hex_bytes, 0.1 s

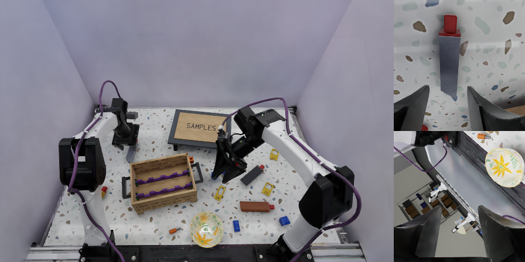R 83 626 310, -72 62 -31, 63 77 7, 52. L -294 804 540, 2 97 26, 100 0 -6, 50. Camera 871, 2 78 62, 100 -2 0

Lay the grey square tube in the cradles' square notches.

80080080080080080065C8008008008008008006B5
